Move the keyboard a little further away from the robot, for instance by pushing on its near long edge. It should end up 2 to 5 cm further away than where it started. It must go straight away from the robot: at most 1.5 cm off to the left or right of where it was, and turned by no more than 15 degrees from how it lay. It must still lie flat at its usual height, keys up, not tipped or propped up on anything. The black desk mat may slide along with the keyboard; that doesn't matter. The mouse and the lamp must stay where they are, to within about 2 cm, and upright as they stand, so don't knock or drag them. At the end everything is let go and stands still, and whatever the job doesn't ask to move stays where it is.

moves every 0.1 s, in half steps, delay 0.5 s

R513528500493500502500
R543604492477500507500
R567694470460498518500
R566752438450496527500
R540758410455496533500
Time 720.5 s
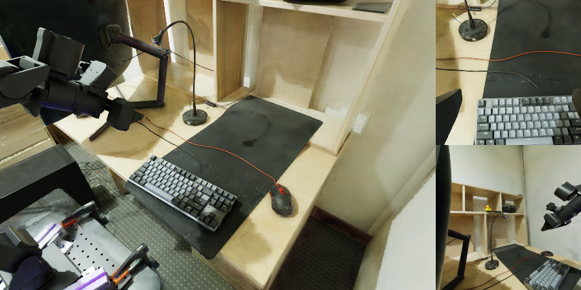C540 R444579379545562564582500442086

R508716403466496531500
R493636428479496523500
R493554470492498510500
R499508496
hold
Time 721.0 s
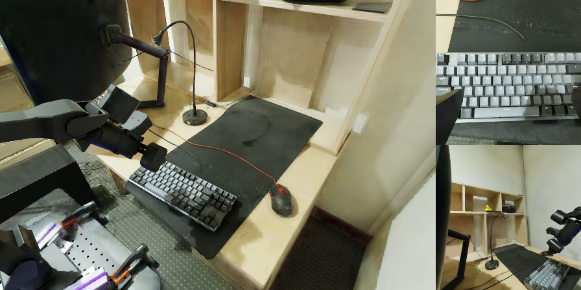C540 R455618370534583544583496444086

hold
hold
R500510500497500501500
R501522496492500504500
R501526496490500505500
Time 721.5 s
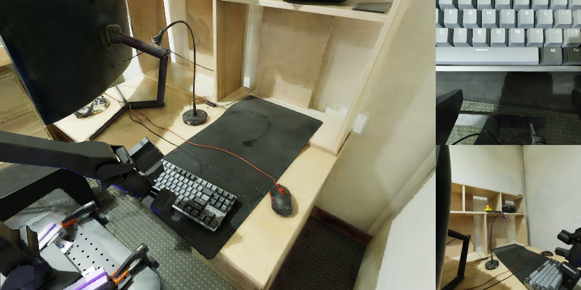C540 R454641358521592534584500446086

R503526497492500506500
R502526501492500506500
R503526503492500506500
R504524506490500505500
R505526504490500505500
R508522507494500504500
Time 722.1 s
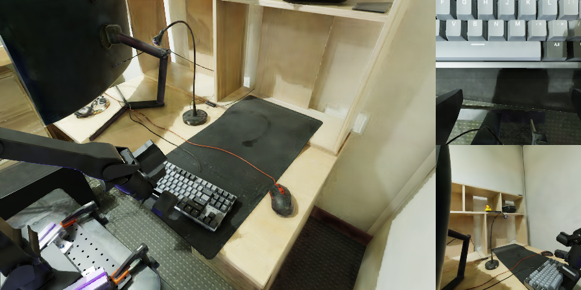C540 R454645358519594530584500446086

R511520512
R507510511
R504504508
R504500506
R504500506
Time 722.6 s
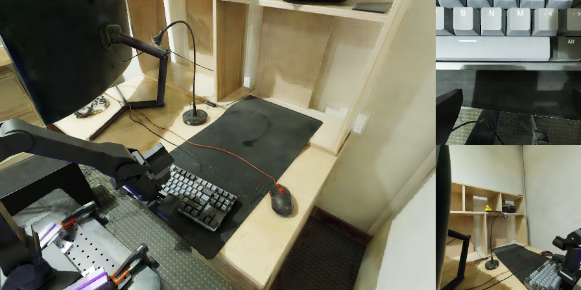C540 R455651359514596522585500447086

R505498504
R507498505
R504498506
R504498506
R506496506
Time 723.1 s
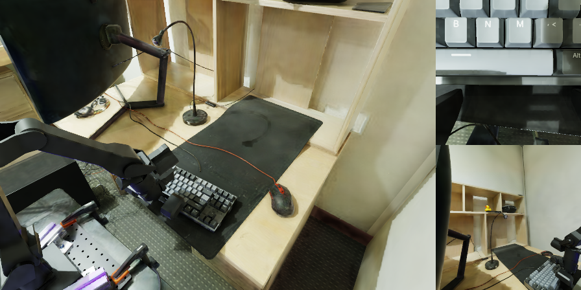C540 R456653361513597522585501447086

R506496506
R506496508
R507494509
R509494510
R509496511
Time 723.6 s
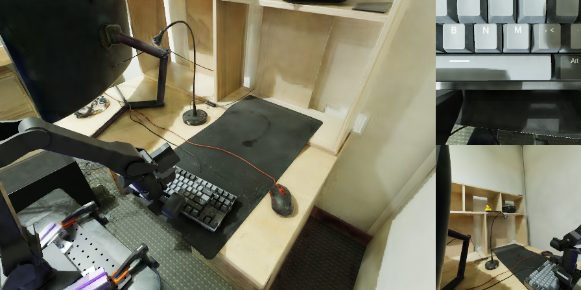C540 R457653361513597521584501446086

R509496511
R509496511
R511496512
R507496509
R506496508
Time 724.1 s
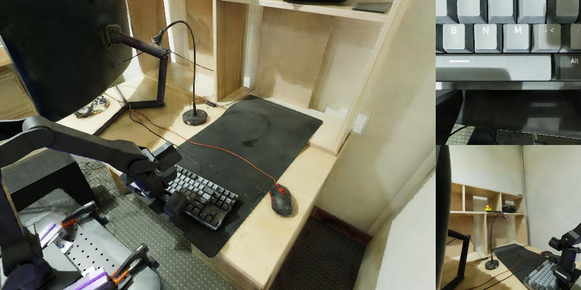C540 R458653362512597521584501446086

R507496511
R509496511
R509496510
R509496510
R507496509
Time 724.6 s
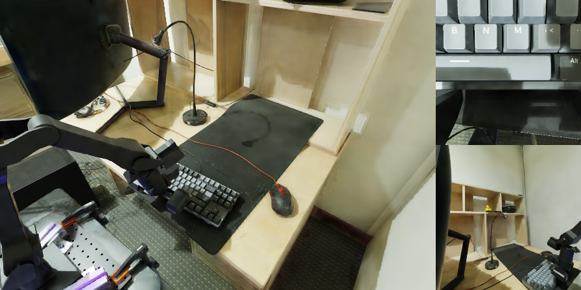C540 R459653364512597521584501446086

R507496509
R507498509
R507498509
R507496509
R509496511
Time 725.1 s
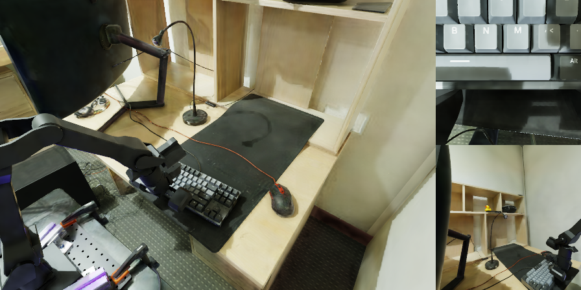C540 R461653366512597521584501446086

R507496509
R506496506
R505496504
R505496504
R503498503
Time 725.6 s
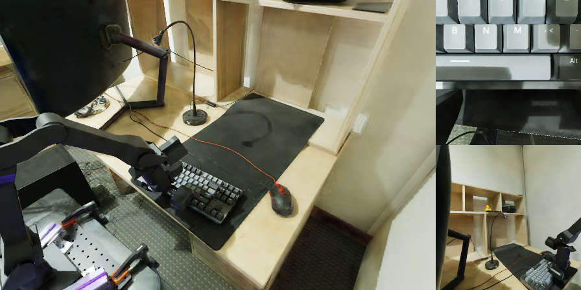C540 R462653367512597521584501446086

R503496503
R503498503
hold
hold
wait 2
R494494492
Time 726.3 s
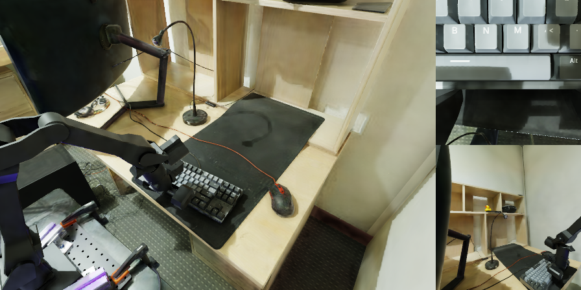C540 R462653368513597521584501446086

R488492481
R486486480
R484486480
R488480485
R488480487
R491478490
R493476491
R496476492
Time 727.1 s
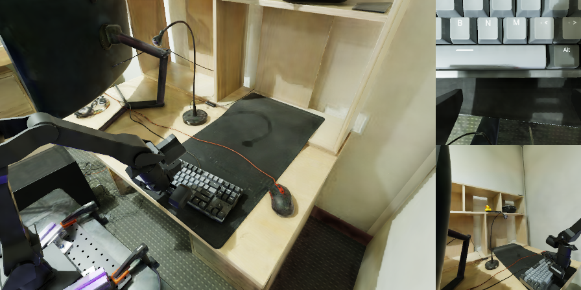C540 R461650366514596523584500446086

R494476494
R494476494
R494476494
R496486494
R495498496
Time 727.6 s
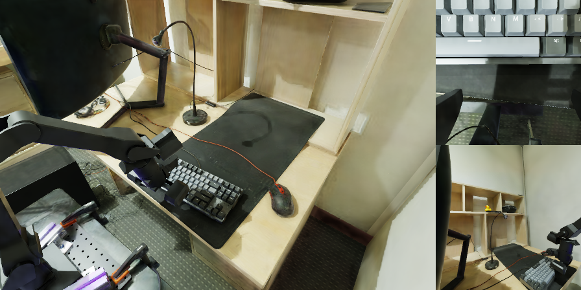C540 R460643364514596523584500446086

R497504497
R497504497
R497506497
R497506497
R497504497
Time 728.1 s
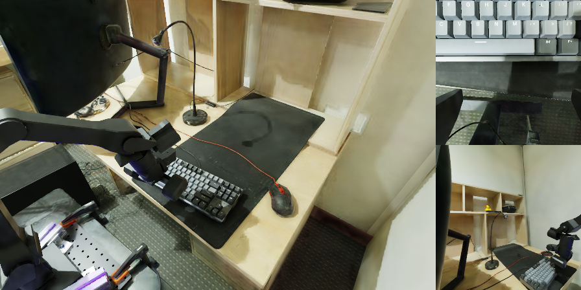C540 R460637364514596523584500446086

R497504497
hold
hold
hold
hold
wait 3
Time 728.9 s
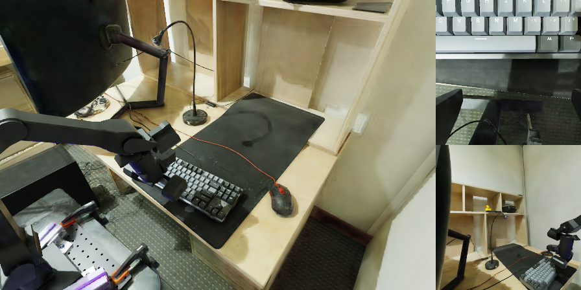C540 R459638363513597522584501446086

hold
hold
hold
hold
hold
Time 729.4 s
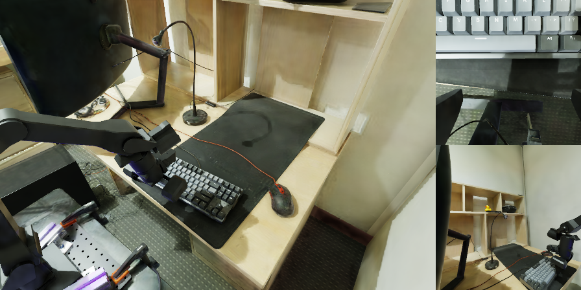C540 R459638363513597522584501446086

hold
hold
hold
hold
hold
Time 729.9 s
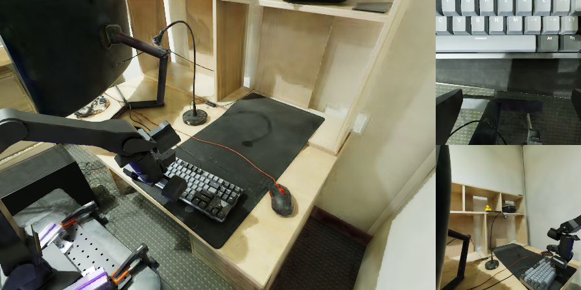C540 R459638363513597522584501446086

done
